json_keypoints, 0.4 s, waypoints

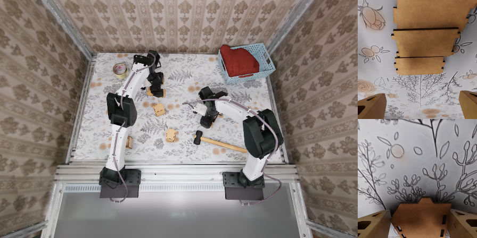R 309 -145 13, -4 -2 -100, 87 -50 -2, 51. L 488 121 49, 1 -30 -95, 100 5 0, 70. Camera 23 21 850, 33 0 -94, 2 -100 1
{"right": {"points": [313.7, -142.6, 132.8, 278.9, -127.5, 13.6, 339.9, -162.8, 12.2]}, "left": {"points": [486.1, 156.8, 163.6, 532.5, 123.2, 49.0, 442.5, 119.0, 49.2]}}

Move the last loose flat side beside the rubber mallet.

{"right": {"points": [312.0, -142.6, 133.1, 282.2, -128.8, 13.7, 335.4, -160.2, 12.7]}, "left": {"points": [487.4, 156.0, 159.9, 532.9, 122.9, 44.6, 442.1, 119.3, 45.6]}}
